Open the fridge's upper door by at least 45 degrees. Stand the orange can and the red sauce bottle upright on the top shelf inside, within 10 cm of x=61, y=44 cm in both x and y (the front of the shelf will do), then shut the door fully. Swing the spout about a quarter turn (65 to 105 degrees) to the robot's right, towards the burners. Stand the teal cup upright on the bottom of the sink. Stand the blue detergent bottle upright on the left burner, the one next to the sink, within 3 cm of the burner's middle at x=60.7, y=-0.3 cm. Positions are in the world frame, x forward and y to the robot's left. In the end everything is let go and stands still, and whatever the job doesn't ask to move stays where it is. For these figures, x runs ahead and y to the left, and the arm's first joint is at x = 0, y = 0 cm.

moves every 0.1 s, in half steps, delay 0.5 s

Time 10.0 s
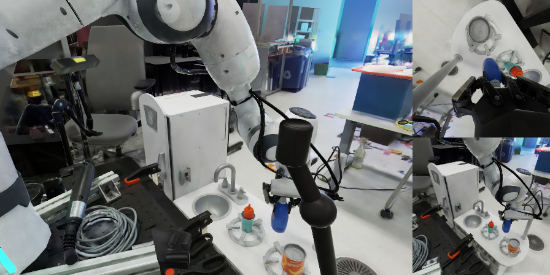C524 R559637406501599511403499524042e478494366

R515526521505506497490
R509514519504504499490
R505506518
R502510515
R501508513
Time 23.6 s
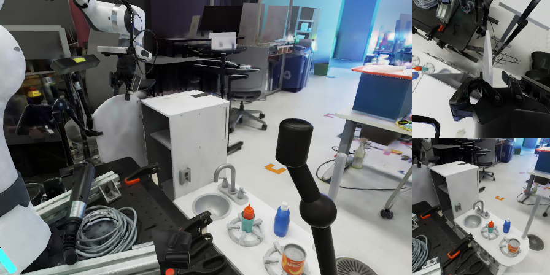C524 R413562486481591463410499543065e413463398

R564480418517502492500
R578486391523502492500
R592490363527502491517
R600492341532502490517
R607498322536500489514
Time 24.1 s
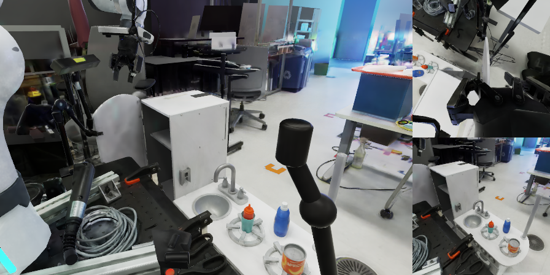C524 R416548488481592466410497543070e414458394

R609504310541500488505
R607512301543500487500
R603518300545500488500
R599524307544500489500
R596528317546500492500
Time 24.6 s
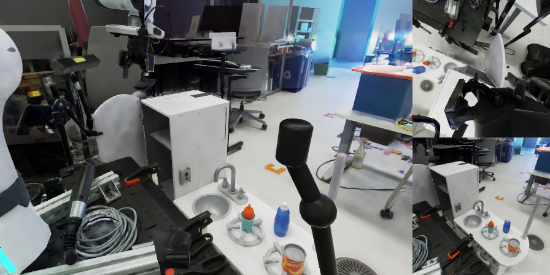C524 R433547477482597484411491545087e417442377

R595534329546500492500
R596540340544500491500
R595546352542500491500
R594550364538498490500
R589552379534498489500
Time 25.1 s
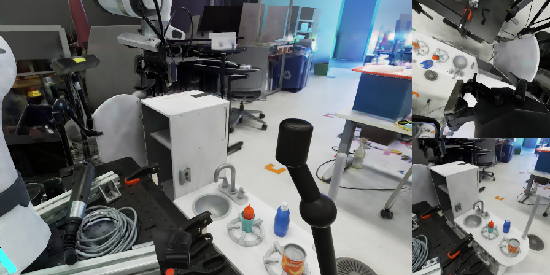C524 R458551449488599511411485543087e417429352

R588554393532498488500
R596564402530498488500
R605576405528498487500
R614592409526496489500
R625600414526494489500
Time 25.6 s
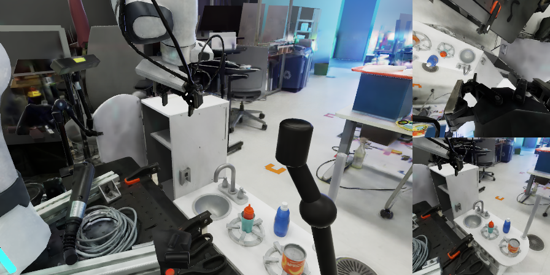C524 R479560424492592537411476540087e420426341

R631610422526494489500
R633618425524494490500
R629628430522494489500
R627634431522494489500
R624638435520494487500
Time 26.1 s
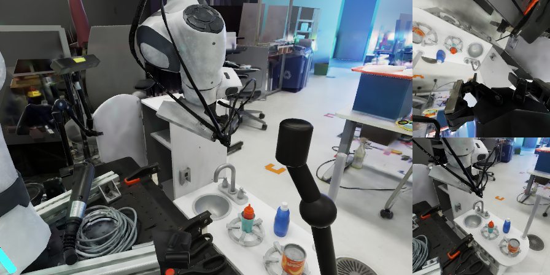C524 R498572407498583556410474535087e430431348

R619640435520494487500
R614640434521494485500
R610640433521494485500
R606638424522494481500
R601636418521494477500
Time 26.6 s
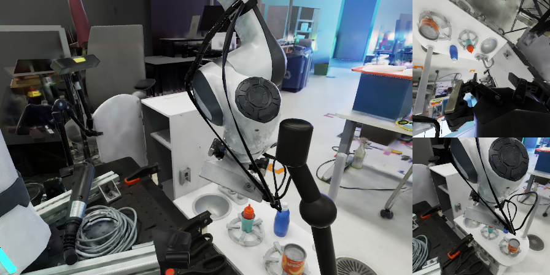C524 R522591393503573569408476530087e453448359

R592628415520494474500
R581622417520494474500
R570616428517494476500
R563614437515494475500
R549606464512494480500
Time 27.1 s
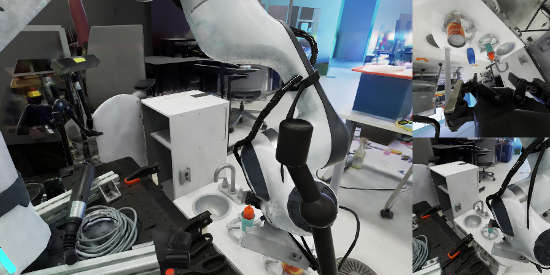C524 R543615378509563577405484525087e475474356

R537598487511496484500
R524566504507496491500
R514536510505498495500
R509512507
R506498502
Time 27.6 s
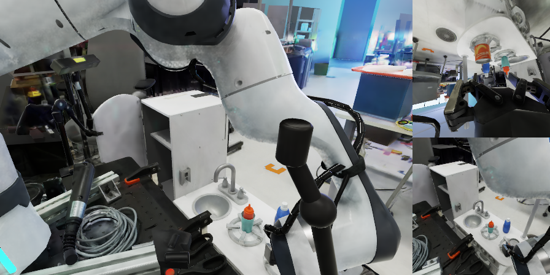C524 R556636363516555582402497521087e486499344

R503494497
R497494495
R495496495
R495496496
R494496498
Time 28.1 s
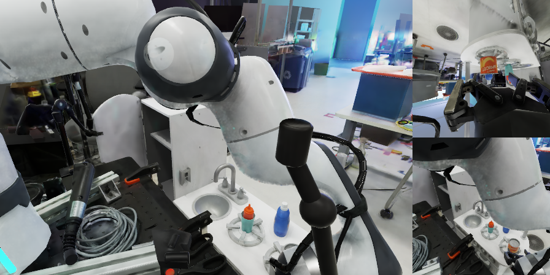C524 R559644364516552584402501519087e487511340

R494498500
R493498502
R493498502
R495498503
R496498501
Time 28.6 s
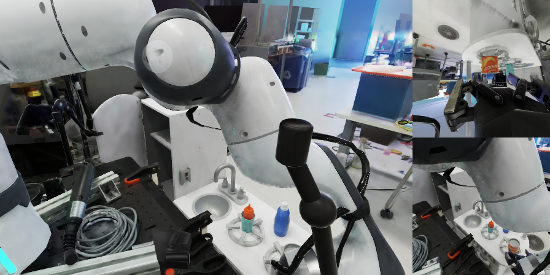C524 R559644363517551584402500520087e487512339

R496498499
R498496499
R498496499
R498496499
hold
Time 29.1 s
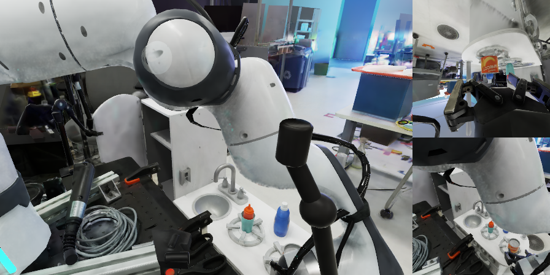C524 R559644363517551584402500520087e487511338

hold
hold
R498502501
hold
hold
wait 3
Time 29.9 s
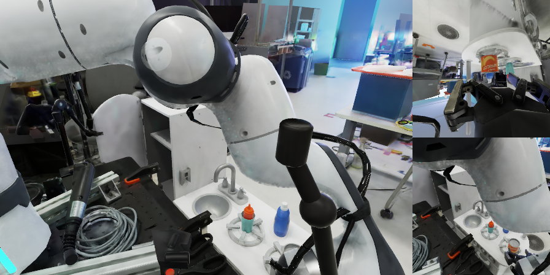C524 R559643363517551584402500520087e487511339

R506520522
R513536549
R520552572
R525566584
R526564571
R528558556
R527542530500506500500
R528530512502508501500
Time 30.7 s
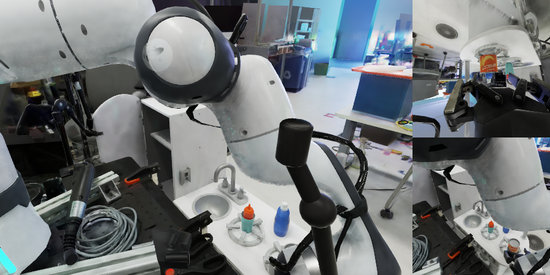C524 R559645368516551584402500519087e487512340

R526522503502508501500
R525518501502510501500
R523516498502510501460
R521516500502510501460
R516514500502506501460
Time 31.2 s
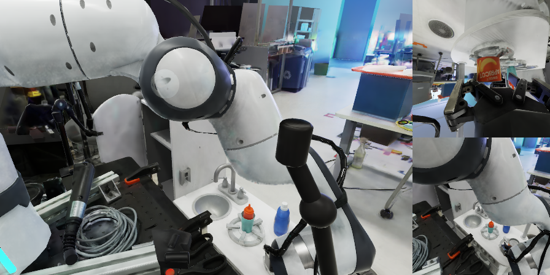C524 R559651378513552584401500516087e486518343

R511512499502504501460
R506506500502502501460
R501502498500502500460
R501492496500502500460
R500480494500502500460
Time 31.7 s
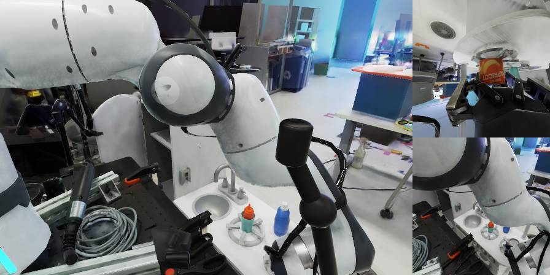C524 R561653378516552584402500519065e485520343

R500462494
R500444494
R499432496
R495426496
R488438499
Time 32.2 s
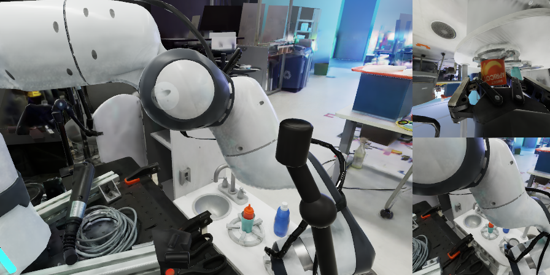C524 R562653378516552584402500519064e485520343

R480454499
R475468501
R472476503
R474480505
R476480506
R478480504
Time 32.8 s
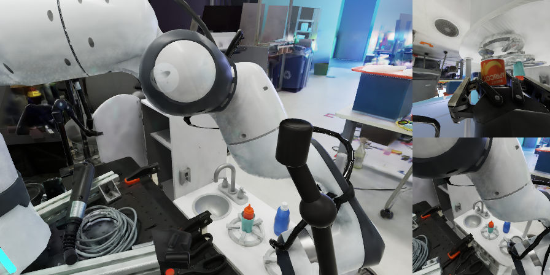C524 R565645377519551584402501521064e486515343

R479486500
R479496494
R484504491
R489508493
R497506497
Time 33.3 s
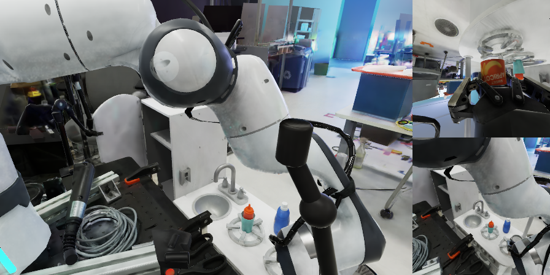C524 R564643378518551584402501521063e486512344

R502504499
R506502500
R506502500
R506502500
R506502500
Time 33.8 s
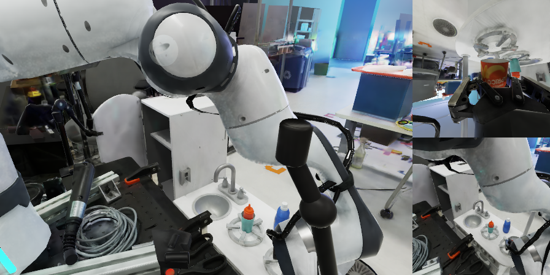C524 R561642378517552583402500520063e486509344

R506502500
R504504499
R502504499
R502506501
R500506500
R499506502
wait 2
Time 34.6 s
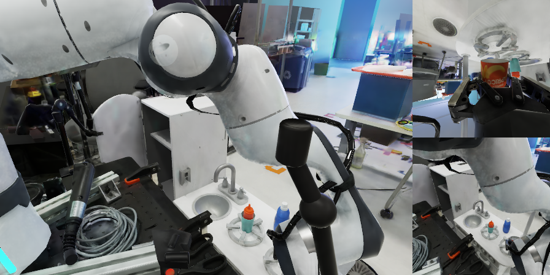C524 R562642378517552584402500520063e486509344

hold
hold
hold
hold
hold
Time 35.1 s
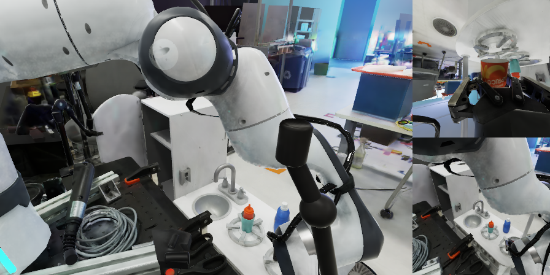C524 R562643378517552584402500519063e486509344

R495470503499500504490
R490442506496500505490
R473396515488502513490
R452356524480504519490
R426330534470506525490
R406318538463508529490
R385316541459510528490
R371320539458510526490
R360326534458512524490
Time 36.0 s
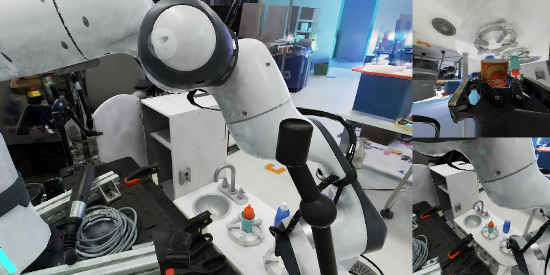C524 R562635379514553583402497519063e484500347

R355332530459512520490
R351338529460514516490
R349344529461514512490
R346350532462514508490
R343356535463514504490
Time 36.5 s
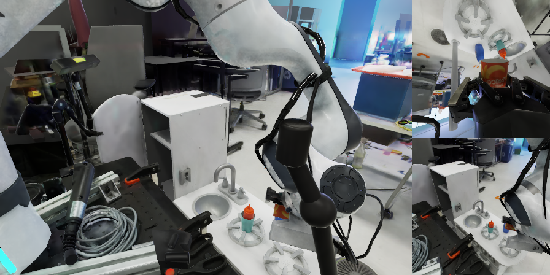C524 R550606389506572569404486524063e471468357

R344368540465516501490
R345380544468516495490
R353400544475514493490
R362416541480514490490
R371432539485514487490
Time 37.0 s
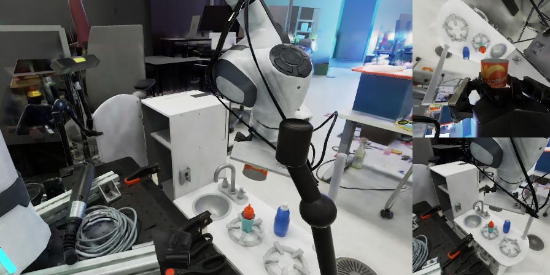C524 R528580397502588547407485533063e445441357

R379444541487514486490
R374454552490512483490
R370462564493512481490
R371478568496512478490
R375492571499512475490
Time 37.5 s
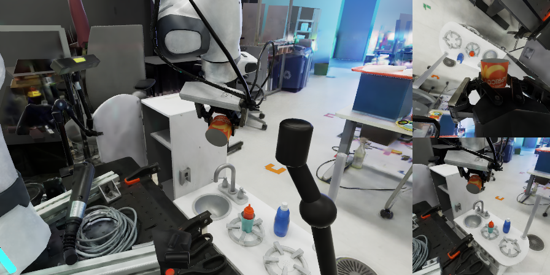C524 R505564407507596526409496540063e425428345

R383510571503510476490
R387524572504508476490
R396540575510506480490
R405554582513506483490
R417570589520504489490
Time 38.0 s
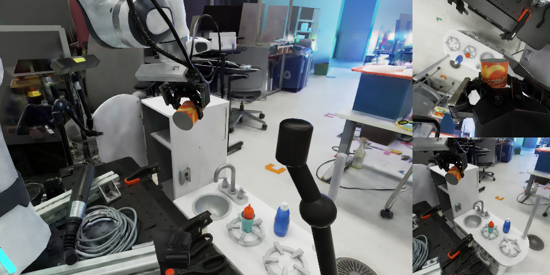C524 R482559420521597515411512545063e417426337

R425580598522502494490
R435592600527500501490
R438598603528498504490
R444600607531496507490
R445598607533496509490
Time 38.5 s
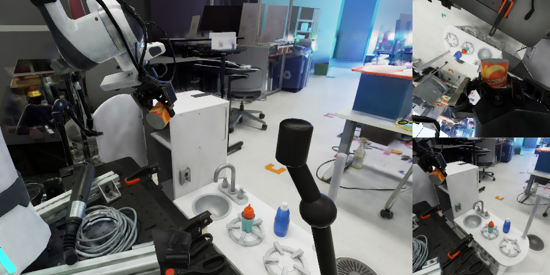C524 R463565432537591517416525547063e416427345

R451592611533494509490
R457584611533496507490
R462570608534496503490
R465558603532496503490
R471546598531498502490
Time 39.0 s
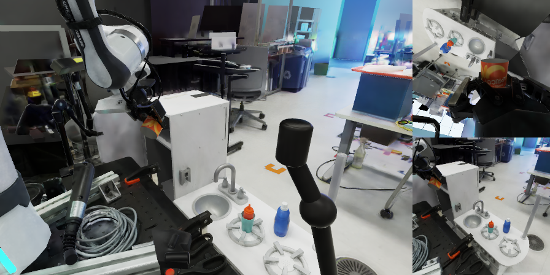C524 R454580447539586534415519549063e425434362

R476536593531498500490
R481530590529498500490
R482526588528498497490
R484524587526498497490
R487524586526498497490
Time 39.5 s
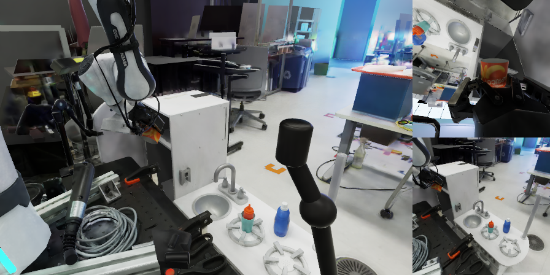C524 R450591466539576552414510550063e432446377

R491526587524498496490e537566537
R494530588521498498490e540574536
R499538585517500498490
R505546580513500499490
R505550566508498500490
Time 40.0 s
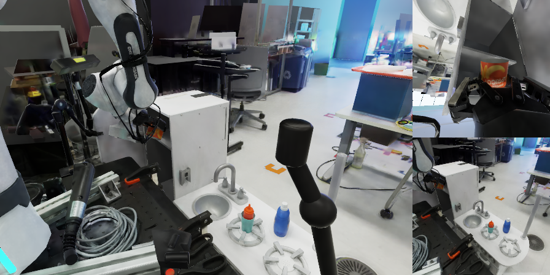C524 R450594483542562566414504550063e437455385

R502550554e530572527
R498548539e526562520
R495546526
R490536514
R486526505
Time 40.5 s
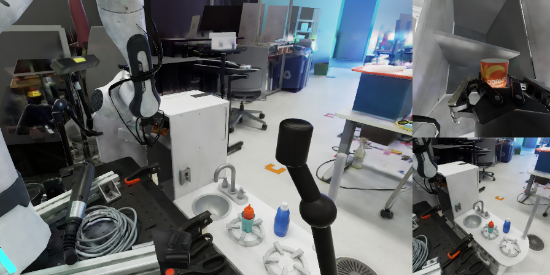C524 R453597499544552573414501551063e442466390

R482522499
R481522495
R479522492496496499490
R479522492496496499490
R479522492
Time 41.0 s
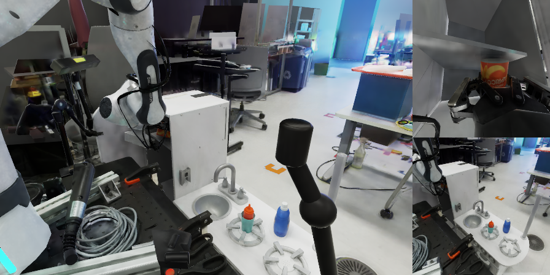C524 R455602505544550575414499551063e445474393

R482522491
R482522489
R482522489
R482522489
R482522489
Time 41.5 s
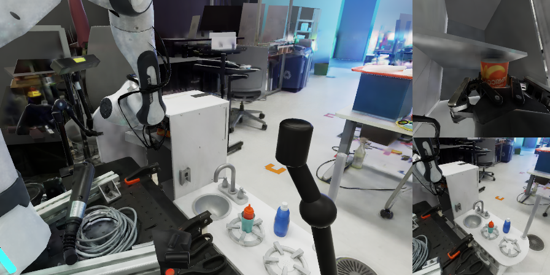C524 R455602505544549575414500551063e445474393

R482522489
R482522489495498503519
R482520489495498503519
R482520489495498503519
R488514490497500503512
R488488482
R487466473
R483454456498500499500
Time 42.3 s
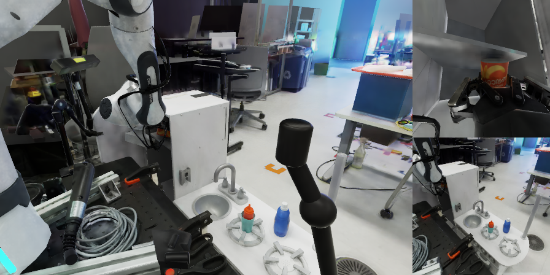C524 R454602505544550575414500550070e445475394

R484444439496500501500
R489438418488502505500e504412447
R494434401483504508500e504402435
R499436384474504511500
R504438374470504512500
